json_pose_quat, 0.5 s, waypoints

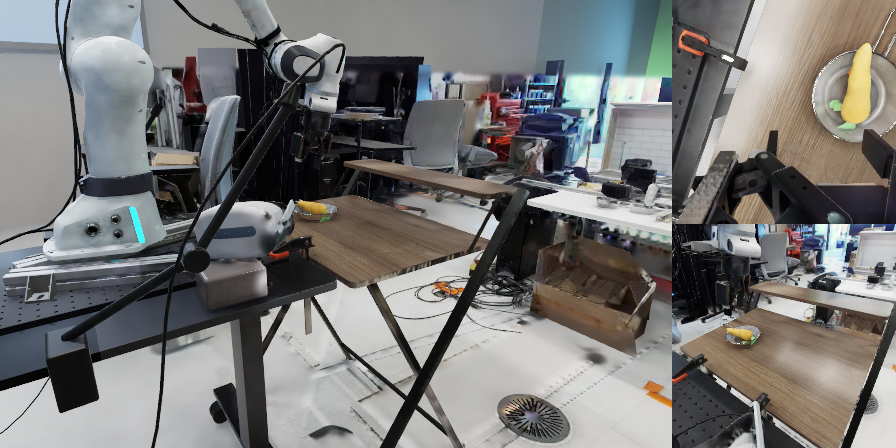R 478 110 165, -14 18 -97, 91 41 -5, 73. Camera -54 -945 370, 49 82 -30, 86 -51 0
{"arm": {"position": [0.478, 0.110, 0.165], "rotation": [0.107, -0.541, -0.833, -0.039], "gripper": 0.073}}

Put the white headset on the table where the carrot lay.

{"arm": {"position": [0.317, -0.056, 0.231], "rotation": [0.147, -0.457, -0.876, 0.043], "gripper": 0.087}}
